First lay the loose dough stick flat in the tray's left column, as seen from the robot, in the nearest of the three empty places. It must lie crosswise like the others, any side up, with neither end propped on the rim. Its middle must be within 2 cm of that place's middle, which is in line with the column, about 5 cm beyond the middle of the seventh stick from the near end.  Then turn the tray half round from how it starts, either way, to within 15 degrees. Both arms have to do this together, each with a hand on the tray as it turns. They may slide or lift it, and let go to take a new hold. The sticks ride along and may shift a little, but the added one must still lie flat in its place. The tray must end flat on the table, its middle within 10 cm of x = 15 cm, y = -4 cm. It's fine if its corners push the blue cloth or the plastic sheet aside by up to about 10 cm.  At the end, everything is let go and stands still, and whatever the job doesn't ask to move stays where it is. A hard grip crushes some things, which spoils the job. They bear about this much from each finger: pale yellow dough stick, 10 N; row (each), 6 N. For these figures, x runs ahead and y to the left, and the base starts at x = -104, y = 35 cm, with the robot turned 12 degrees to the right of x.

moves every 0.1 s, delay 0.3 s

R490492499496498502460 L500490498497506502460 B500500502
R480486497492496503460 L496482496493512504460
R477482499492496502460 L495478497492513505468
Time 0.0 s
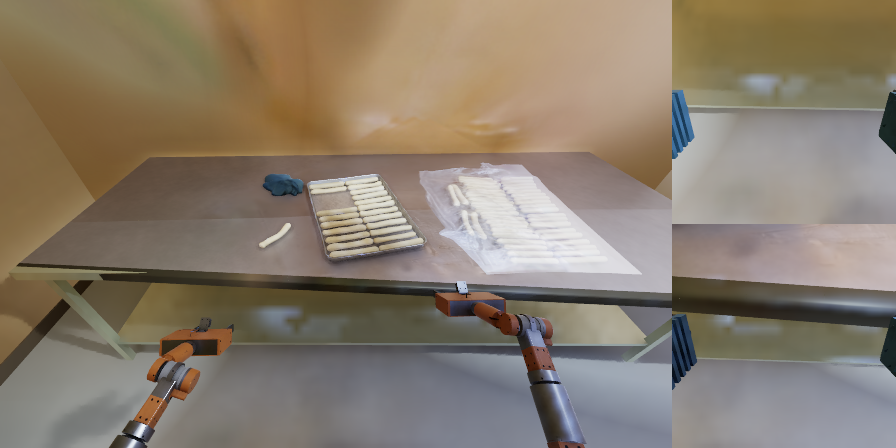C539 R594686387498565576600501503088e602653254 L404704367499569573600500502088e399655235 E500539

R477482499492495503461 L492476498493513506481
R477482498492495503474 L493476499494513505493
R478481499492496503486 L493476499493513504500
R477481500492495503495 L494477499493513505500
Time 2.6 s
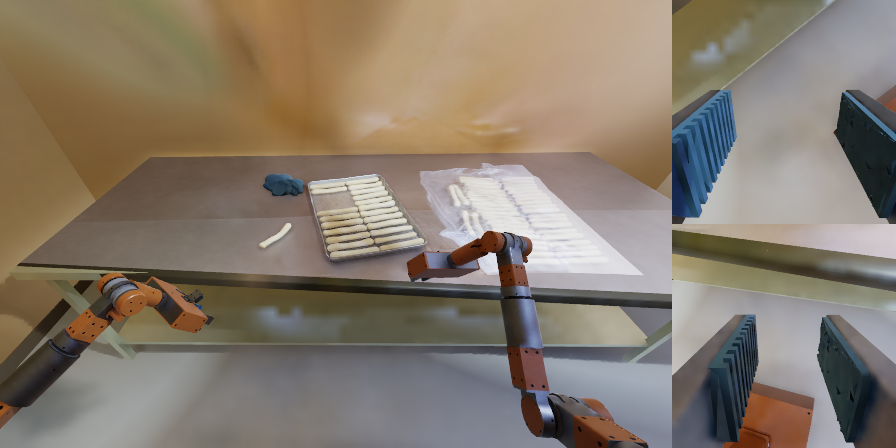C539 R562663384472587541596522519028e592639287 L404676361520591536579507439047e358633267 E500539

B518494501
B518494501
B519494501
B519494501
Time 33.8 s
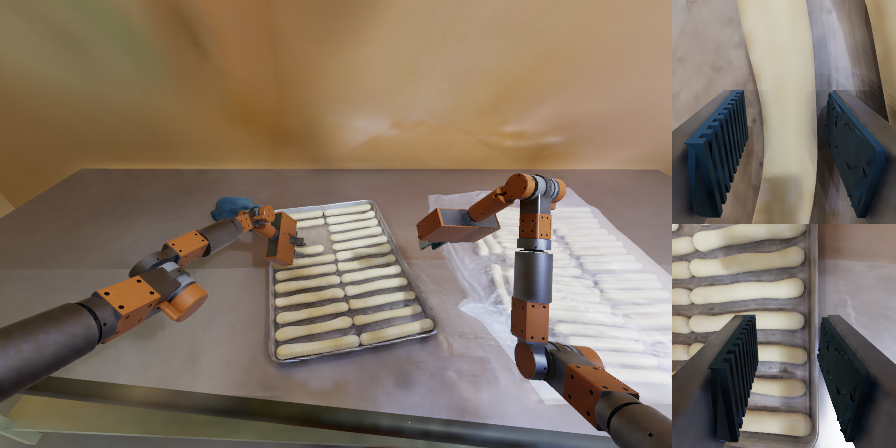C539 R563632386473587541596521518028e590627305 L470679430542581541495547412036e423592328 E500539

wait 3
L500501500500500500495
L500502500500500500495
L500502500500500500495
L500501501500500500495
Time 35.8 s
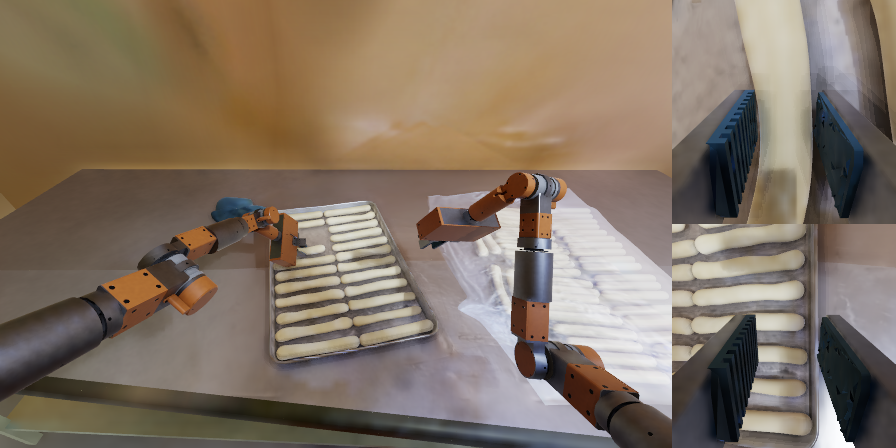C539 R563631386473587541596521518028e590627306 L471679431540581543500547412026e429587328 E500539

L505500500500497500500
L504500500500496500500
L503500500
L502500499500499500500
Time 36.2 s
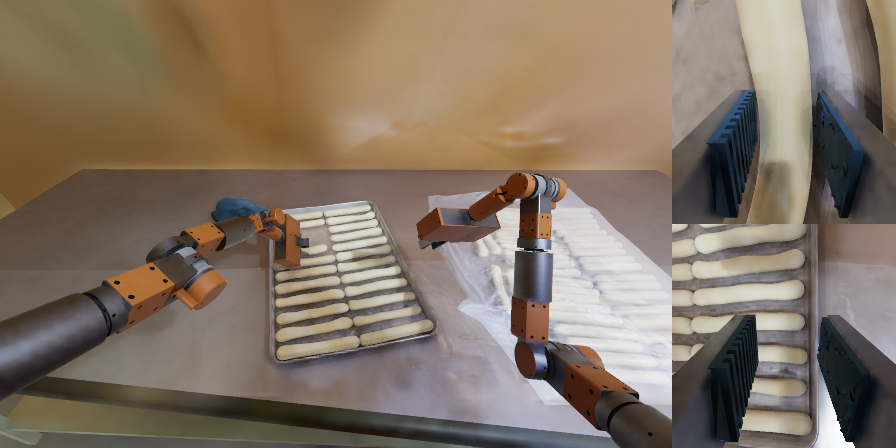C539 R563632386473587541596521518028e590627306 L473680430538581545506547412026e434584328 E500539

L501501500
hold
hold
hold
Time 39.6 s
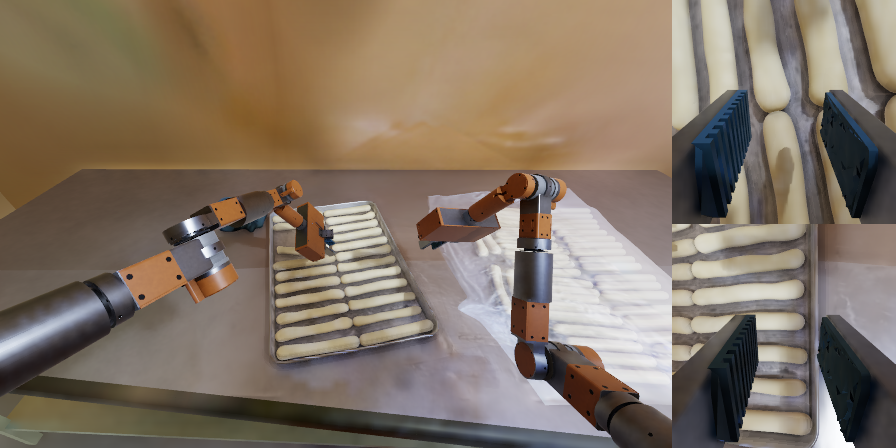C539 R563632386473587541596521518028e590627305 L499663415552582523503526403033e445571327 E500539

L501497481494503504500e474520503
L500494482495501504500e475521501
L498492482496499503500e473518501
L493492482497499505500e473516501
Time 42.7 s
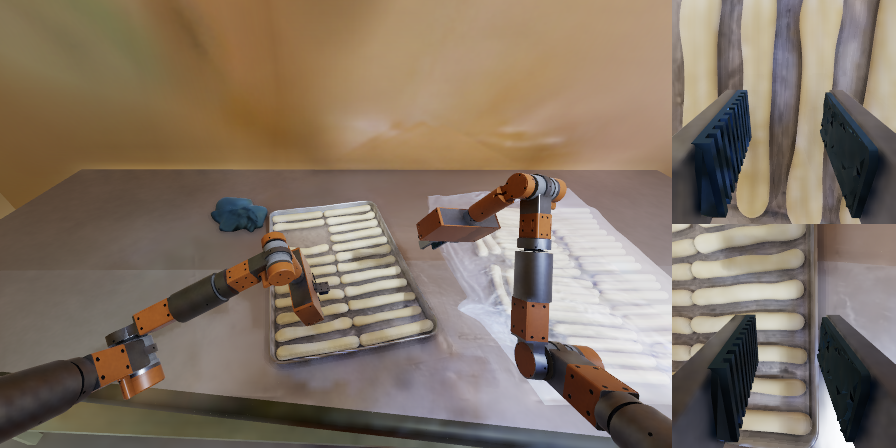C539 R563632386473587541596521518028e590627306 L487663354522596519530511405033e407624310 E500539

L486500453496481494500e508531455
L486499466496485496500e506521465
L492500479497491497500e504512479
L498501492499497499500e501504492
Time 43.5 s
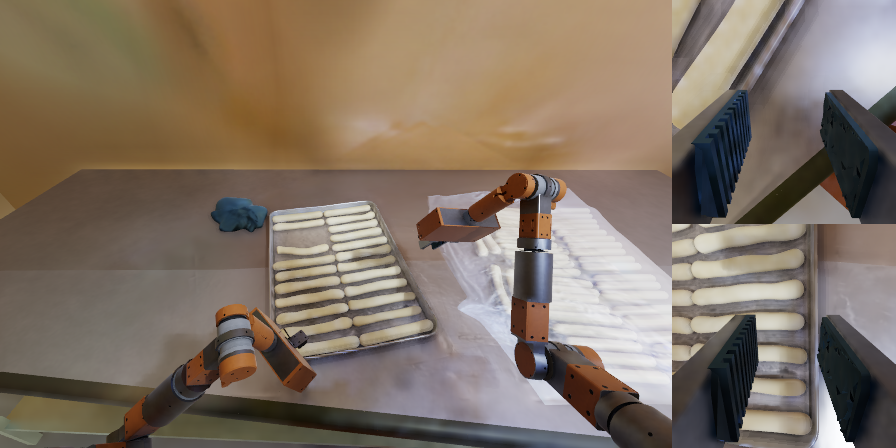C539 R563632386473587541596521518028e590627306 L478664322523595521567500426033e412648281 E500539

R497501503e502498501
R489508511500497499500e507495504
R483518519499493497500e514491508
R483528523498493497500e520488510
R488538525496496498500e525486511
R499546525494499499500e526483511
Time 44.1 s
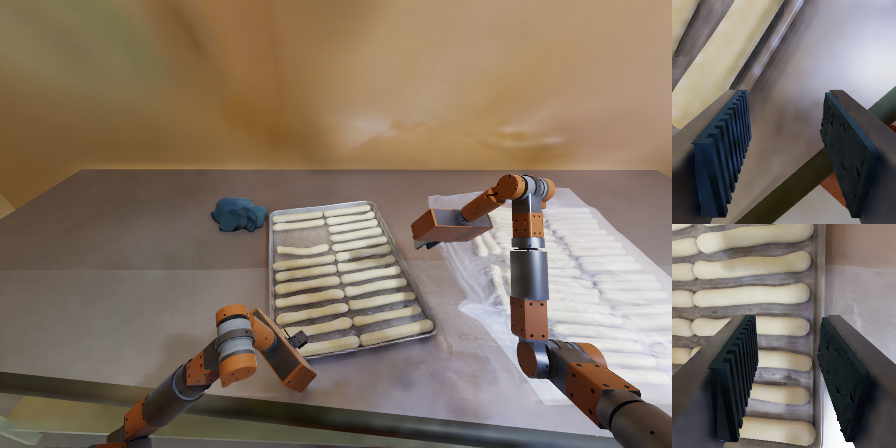C539 R559635389472587540595520522028e593626306 L478664322523595521567500426033e412648281 E500539

R513547524494502499500e526483510
R523543520494505499500e523485508
R527534517496507499500e518488505
R519519510498505499500e512492503
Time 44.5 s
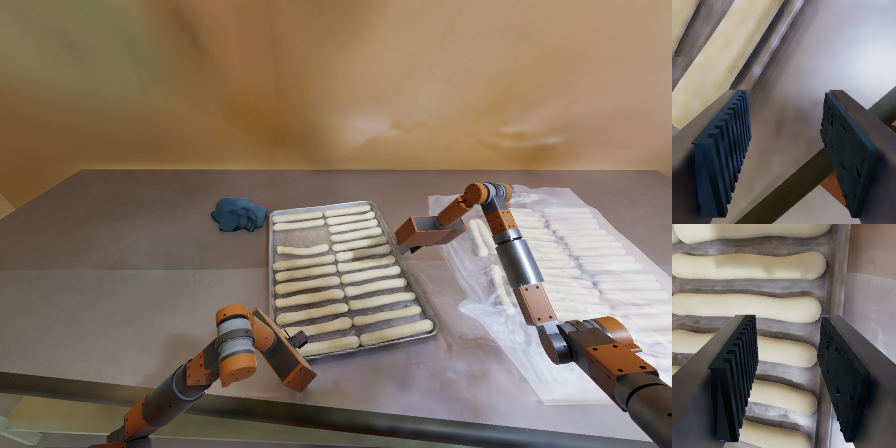C539 R555652400471590533594521526028e602620311 L478664322523595521567500426033e412648281 E500539

R509508504e505497501
R503501501
hold
hold
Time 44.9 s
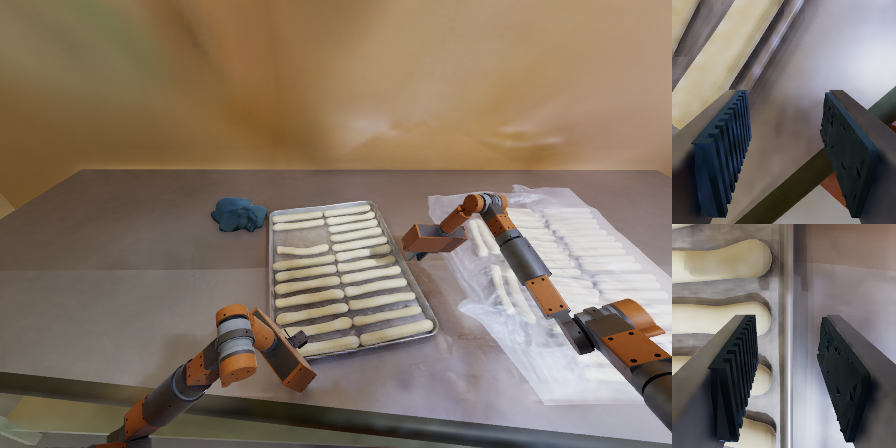C539 R563664406475592531596521518028e609616313 L478664322523595521567500426033e412648281 E500539

hold
R498504504 L500503500500500500492
R496507509 L500507500500500500492
R496508510501500501500 L499508501500500500484e506506486
R496508510 L499508500500499500484e509508483
R497509509 L501509498499499499487
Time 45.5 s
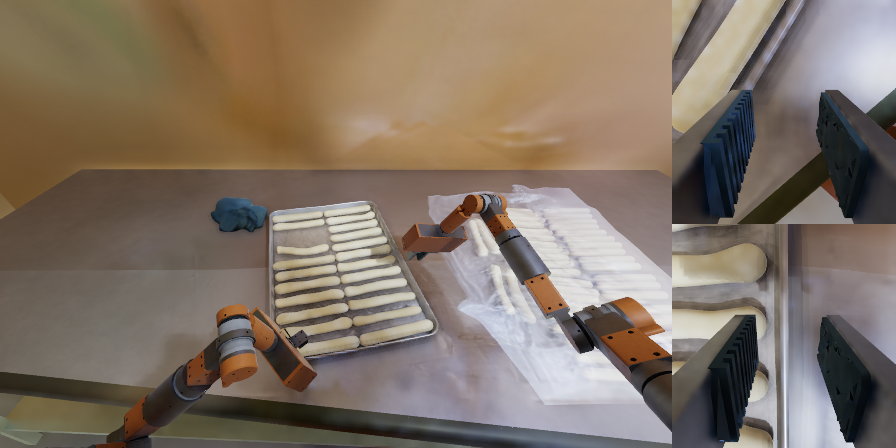C539 R563665407475592531596521517028e609615313 L479665323523595521567500426027e412648281 E500539

R496507510e484499503 L500509500500500500490
R496505508501501500500e485501501 L499506500500500500493e506504489
R494507505 L500507500e509505485
R497509505 L501509499
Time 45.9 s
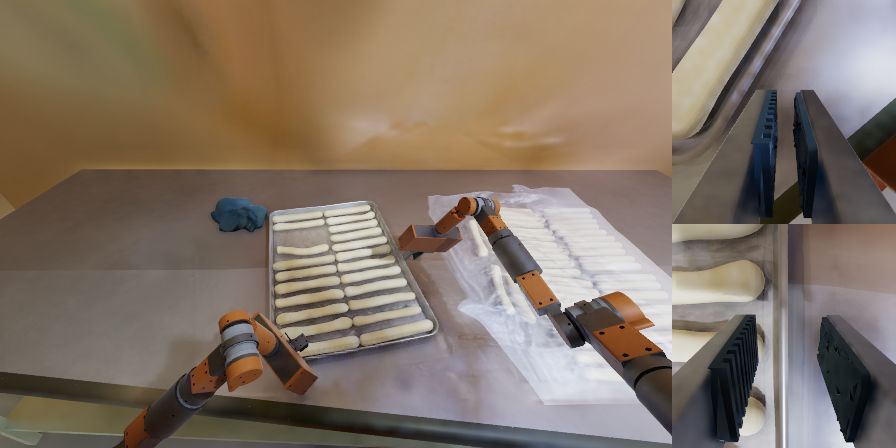C539 R562669412474591532596521517028e605614315 L479669323523595521568500426004e413651276 E500539

R497509505 L500509499
R497507504501500500500 L500507500
R498506501 L499507500e506504488
R498508499 L499508500e508504486
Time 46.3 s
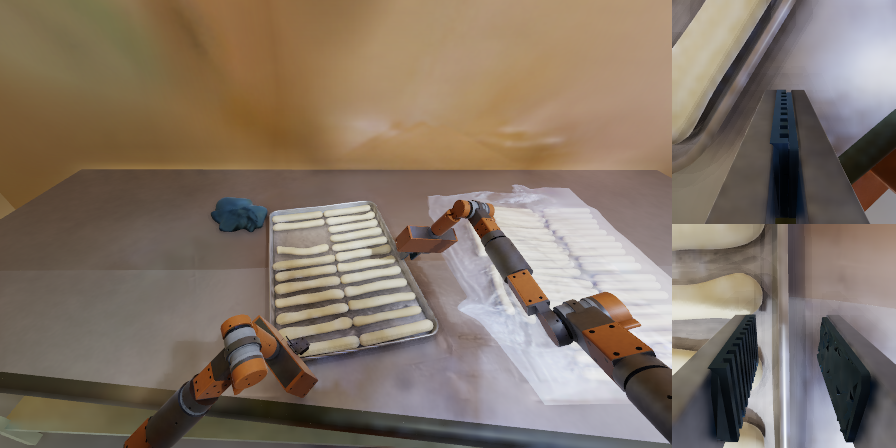C539 R560672415474591533596522516028e601614315 L479672323523595521567500426000e414652271 E500539

R498507499 L501507499
R498506499 L500506500
R499505500e492503498 L500505500
R499505500e491503498 L500504500e506502491
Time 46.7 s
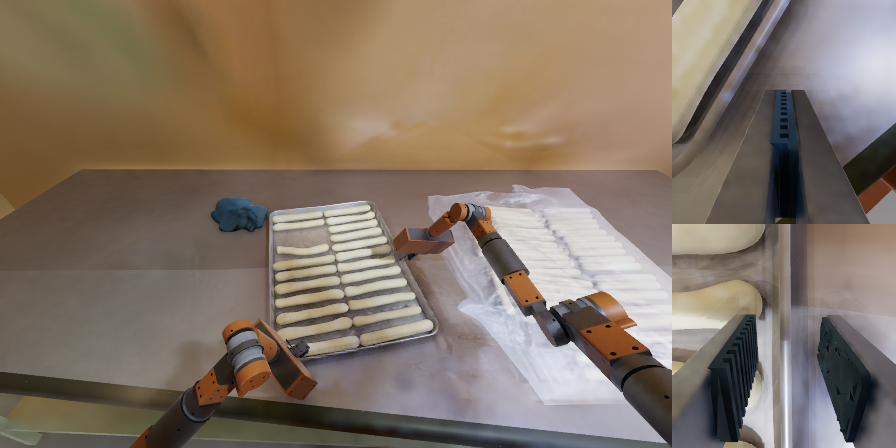C539 R559675416474590534596521517028e599614315 L478676323523595521567500426000e415654267 E500539

R498505499 L500504500e507502490
R498504499 L501504498
R499503500 L500504499
R499503500 L500503500
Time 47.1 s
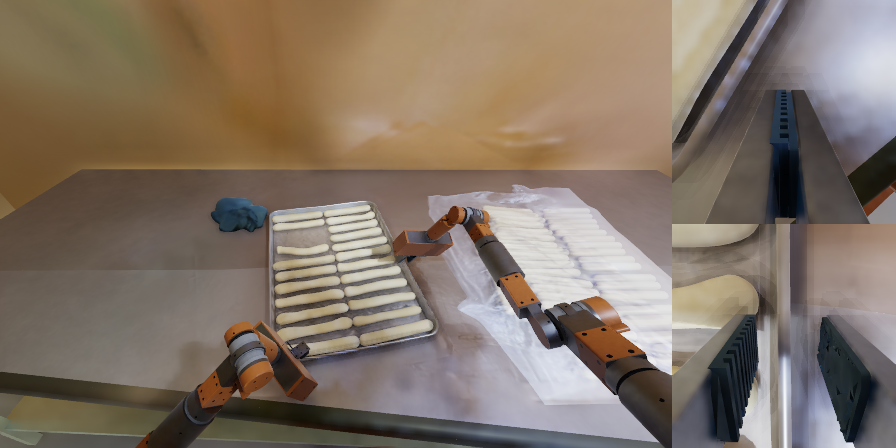C539 R559677416474590534596521517028e597615315 L478678323523595521567500426000e416655265 E500539

R500503499 L499503501
R500503499 L499503502e505501495
R500502500 L499502502e507501494
R500501500500500500492 L500501502
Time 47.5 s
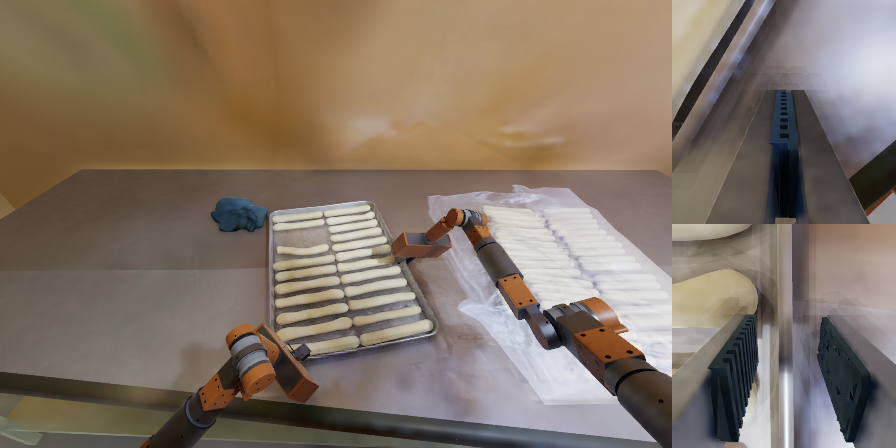C539 R559679416474590534596521517028e596616315 L479679323523595521567500426000e416655264 E500539

R500500500500500500492 L500500504
R500499500500500500486e494501499 L500500504
R499499500500500500489e493501499 L499500503
R497500499500500501489 L499499503
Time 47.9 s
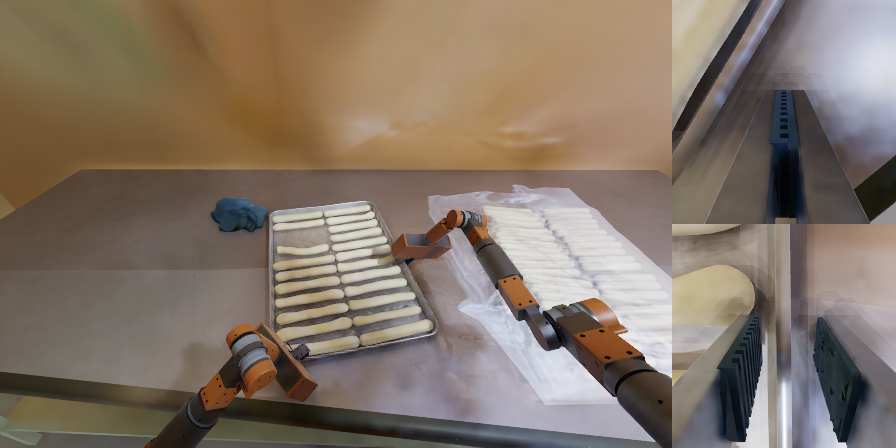C539 R559680416474590534596521517023e596616314 L478681324523595521568500426000e417655262 E500539

R501500500500500500491 L499499503
R501500500500500500495 L500499502
R501500500500500500495
R500499500500500500495
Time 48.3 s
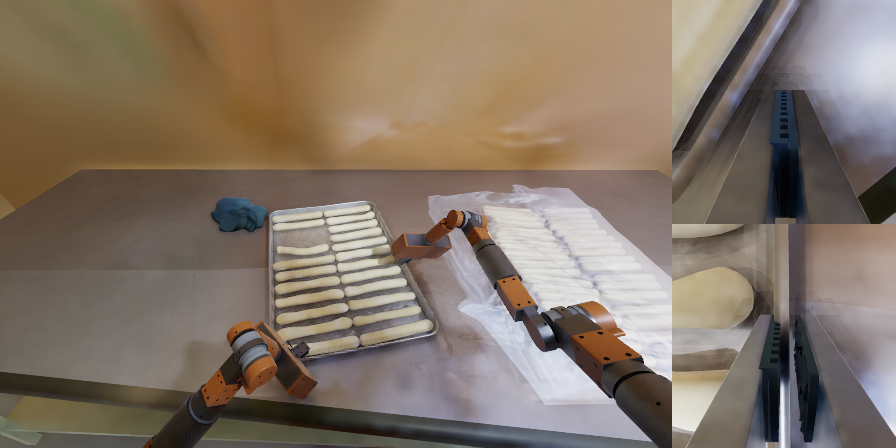C539 R559680416474590535596521517006e595616314 L478681325523595521568500426000e418655263 E500539

hold
hold
R500498498 L497500502
R500497495499501500495 L494500503500498500500
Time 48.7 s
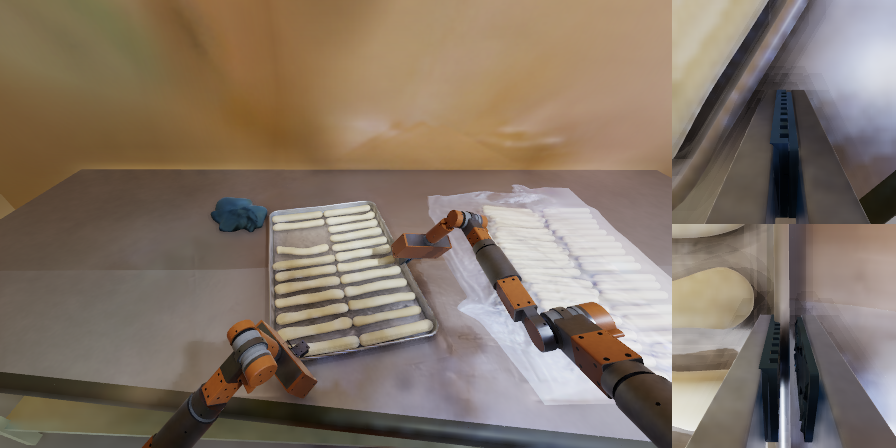C539 R559680416474590535596521517006e595617314 L478681326523595521568500426000e417655263 E500539

R501496491498502499495 L490500504
R501494489 L488500505500497500500
R500495494500501500495 L492499504
R500497493499502500495 L492499503500498500500
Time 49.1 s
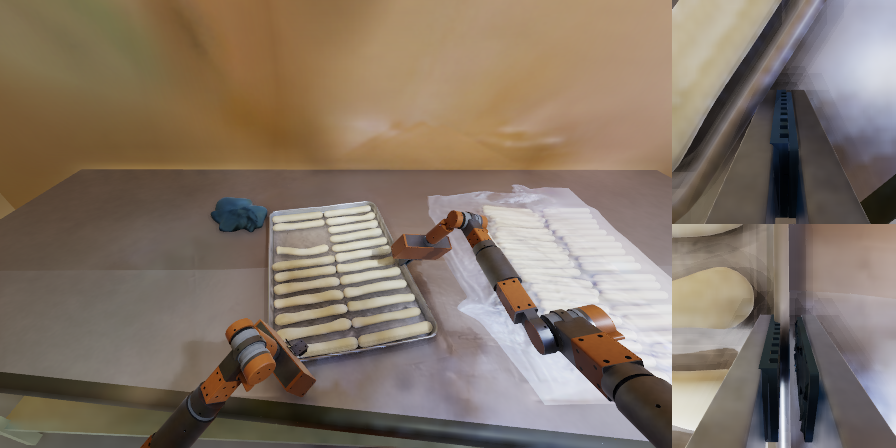C539 R558680414475591533597521515006e595618313 L476681326523595520568499427000e417655263 E500539

R500496489499503499495 L487500503501497500500
R500496489499503499495 L486500503501496499500
R499497493 L491500502
R499498493499502500495e494507494 L491499503500497500500
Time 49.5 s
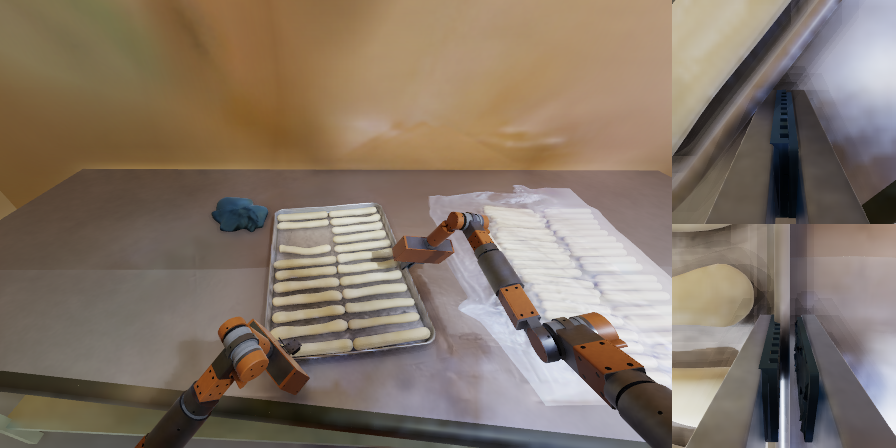C539 R559679409477592532597521510006e596621311 L472681327522595521571499429000e415655263 E500539

R499498489499503500495e494509492 L488499504500496500500
R498498488499504500495 L487499505501496500500
R499498488499504500495 L487499505501496500500
R498498488499503500495 L487500504500496500500
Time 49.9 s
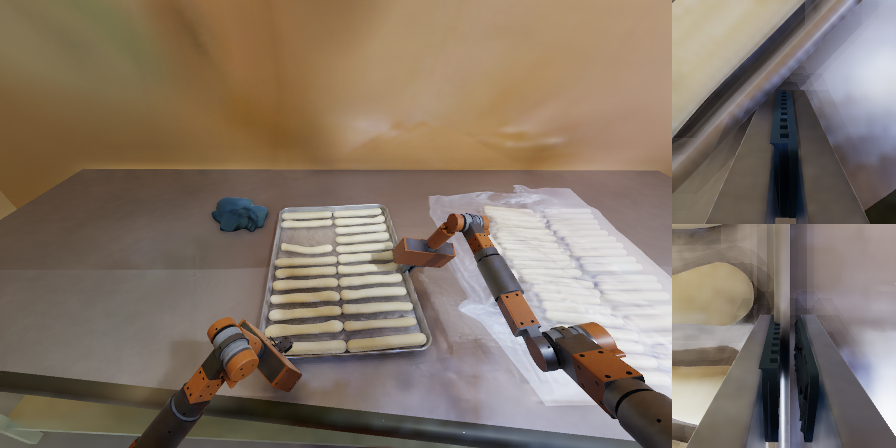C539 R559679405479593531598521504006e596624308 L467681328522595522574499433000e412656262 E500539

R499499491499502500495 L490500503
R498498492499502500495 L490499505501497499500
R498498489499503499495 L488499506501496499500
R498498488499504499495 L487499506500496500500
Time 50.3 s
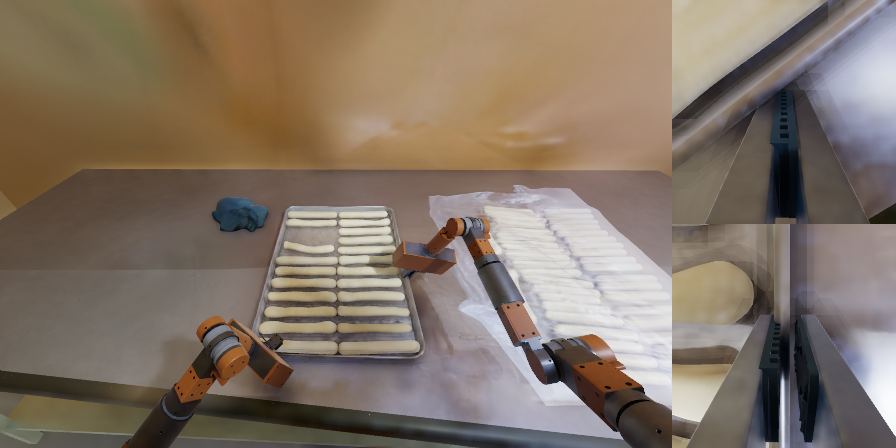C539 R558679399481594530598521496006e595628305 L462681330520595524578499437000e410656261 E500539

R497498488498504500495 L487499506500496500500
R497498488498503500495 L487499506501496500500
R498499491499502500495 L491500505501497500500
R497499491500502500495 L492500505500497500500
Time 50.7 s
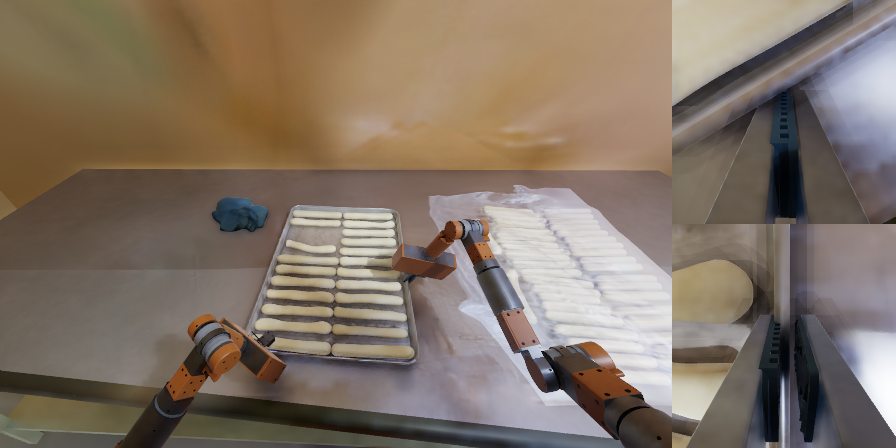C539 R558679394483594528597520489006e595630302 L457681332519595525581499441000e408656260 E500539

R497498489499503500495 L489499507500496500500
R496498489498504501495 L488499508501496499500
R496498489499504501495 L488499508501496499500
R496498488499503500495 L488499507500496500500
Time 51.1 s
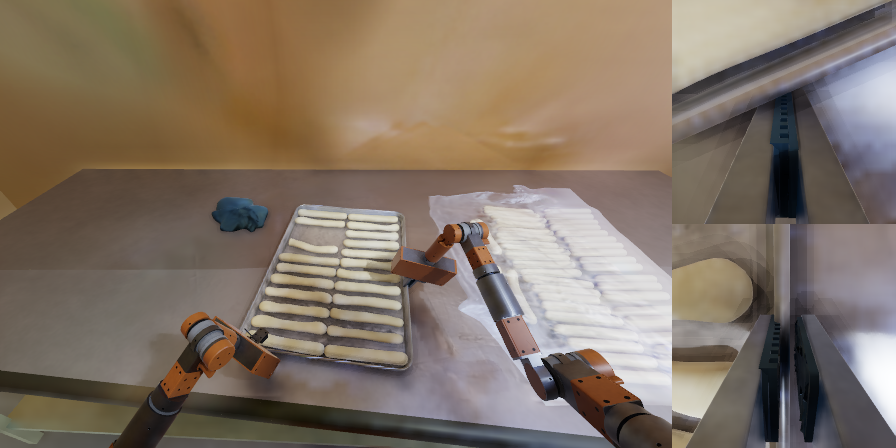C539 R557679390485595527596520483006e594632300 L452681334518595527584500446000e406656260 E500539

R497498492499502500495 L492499505
R497498492499502500495 L492499506501497500500
R496499490499503500495 L490499509501496500500
R495499489499504501495 L489499509501497500500
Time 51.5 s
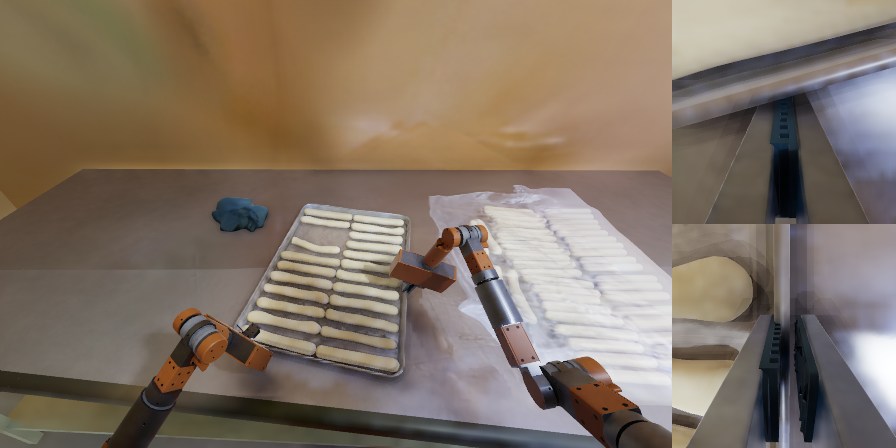C539 R555679385486596525595521476006e593635298 L447681337517595528587499451000e404656260 E500539

R495498488498504501495 L489499509501497500500
R495498488498504500495 L489499509500496500500
R496498493 L493499507
R496498493500502501495 L493499507501498499500
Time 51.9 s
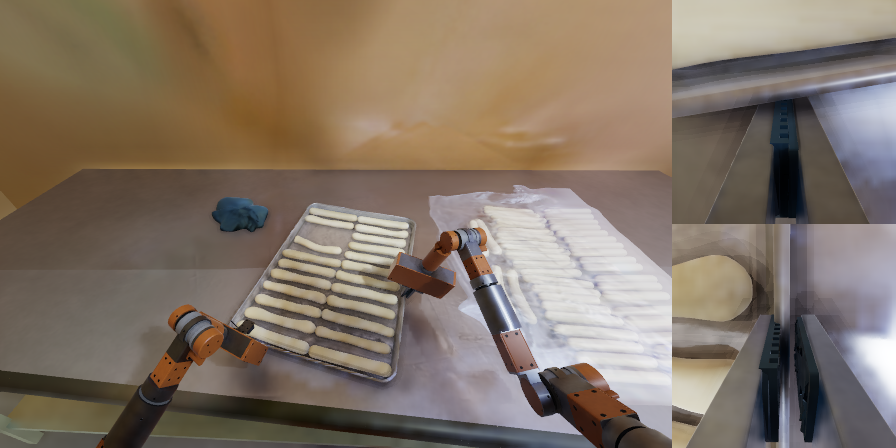C539 R554679380487596524593521469006e592636296 L443681341515594529589500455000e403655261 E500539

R495499490499503501495 L491499509501497499500
R494499489498504501495 L490499510501497500500
R494498489498504501495 L490499510501497500500
R494498488499504500495 L490499510500496500500
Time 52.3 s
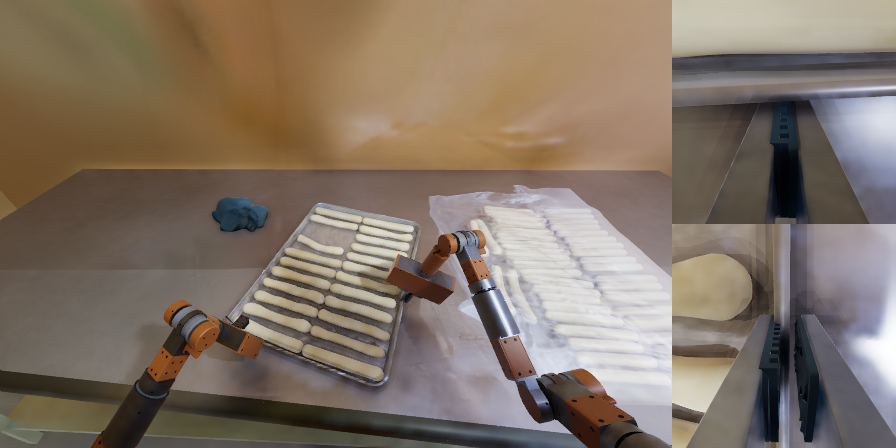C539 R552678376487597522591520463006e590638294 L439681344514594530591499459000e402655262 E500539

R496498493 L494499506
R495499494499502501495 L494499507501498500500
R493499490499503501495 L492499510501498500500
R492498489499504501495 L491499511501497500500
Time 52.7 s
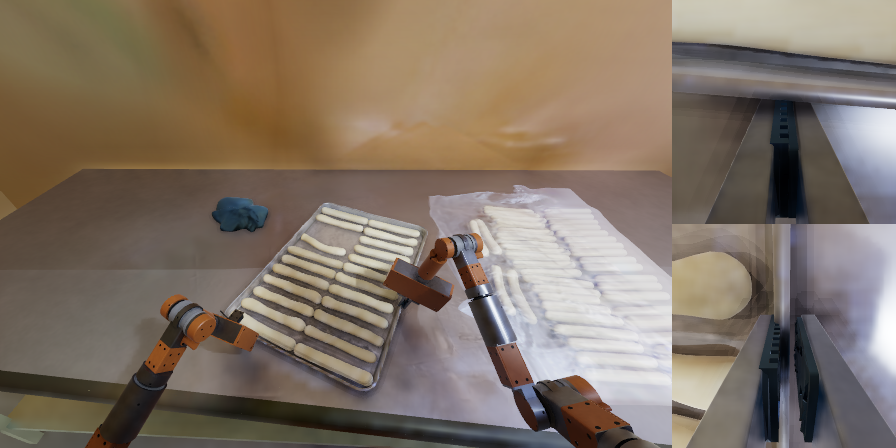C539 R550678371488597521588520456006e588640291 L435682348513594531593500463000e400654264 E500539

R493498489498504501495 L491499511501497499500
R493498489498504501495 L491499510500497499500
R495498494 L494499506
R495499494500501501495 L495498507
